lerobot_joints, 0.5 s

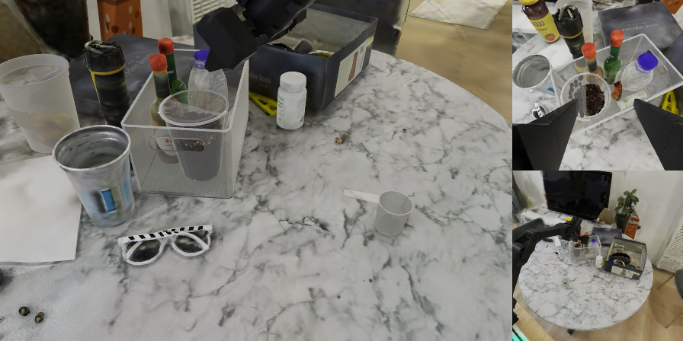R joints 4 130 110 -31 -14 -12, 584 79 199, 60 28 -75, 37 -93 -5, 66. Camera 160 383 437, 58 -49 -65, -64 -77 1
{"j1.pos": 3.7, "j2.pos": 130.0, "j3.pos": 109.9, "j4.pos": -30.8, "j5.pos": -13.7, "j6.pos": -11.8, "grip.pos": 77}

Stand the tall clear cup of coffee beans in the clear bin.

{"j1.pos": 4.6, "j2.pos": 123.5, "j3.pos": 100.8, "j4.pos": -25.4, "j5.pos": -9.5, "j6.pos": -9.5, "grip.pos": 100}
